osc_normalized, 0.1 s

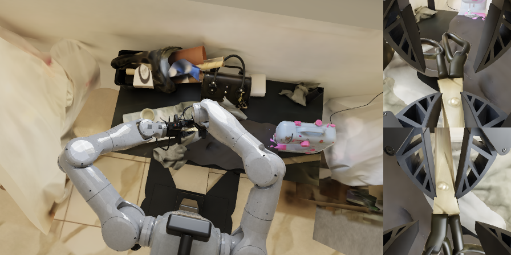R 460 24 164, -2 5 -100, 94 34 0, 59. L 444 64 145, 31 -81 -50, -94 -35 0, 25. Camera 191 17 1248, 23 5 -97, 20 -98 0

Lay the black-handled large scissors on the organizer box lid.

[0.008, -0.074, 0.084, 0.000, 0.000, 0.000, -0.34, 0.000, 0.000, 0.000, 0.000, 0.000, 0.000, 1.00]
